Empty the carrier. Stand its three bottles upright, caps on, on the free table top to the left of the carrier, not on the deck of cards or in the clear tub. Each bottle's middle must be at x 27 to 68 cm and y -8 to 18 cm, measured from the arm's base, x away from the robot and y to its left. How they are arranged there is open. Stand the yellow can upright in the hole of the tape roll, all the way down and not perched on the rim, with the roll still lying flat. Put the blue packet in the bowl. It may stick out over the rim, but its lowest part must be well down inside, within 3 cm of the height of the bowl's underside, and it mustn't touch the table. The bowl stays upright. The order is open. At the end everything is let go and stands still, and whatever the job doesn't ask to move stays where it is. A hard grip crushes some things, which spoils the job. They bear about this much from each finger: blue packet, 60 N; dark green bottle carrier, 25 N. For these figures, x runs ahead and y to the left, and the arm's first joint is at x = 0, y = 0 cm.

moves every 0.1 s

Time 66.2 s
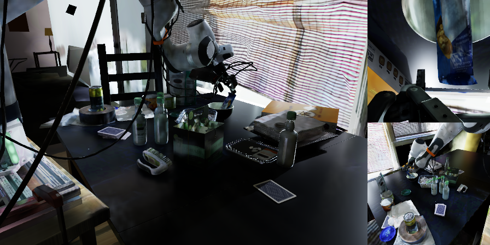C520 R545568545542583537434500575066e449469444

R455447464487496515500
R459458468489496512500
R468477477493496508500
R477492485497497504500
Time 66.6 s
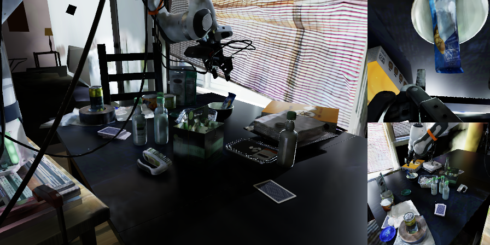C520 R537555538533590528433501574066e446454437

R485501490499497502500
R489504492500497502500
R493501494
R494498496
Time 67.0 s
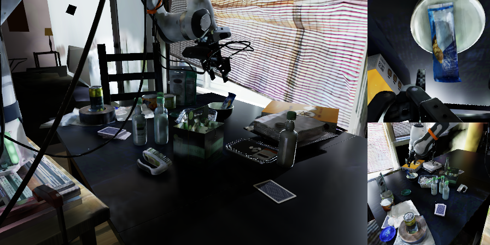C520 R535556536531591527432501574066e445452436

R496496497
R497496498
R498497500
R499498501
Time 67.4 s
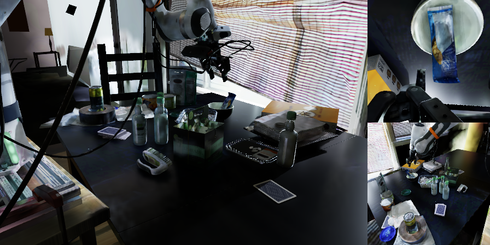C520 R534555535530591528431500573066e445451435

hold
hold
hold
hold
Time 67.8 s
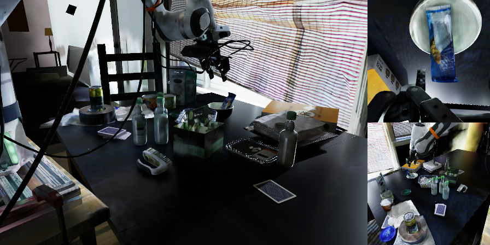C520 R533555535530591529431500572066e445451435

hold
hold
hold
hold
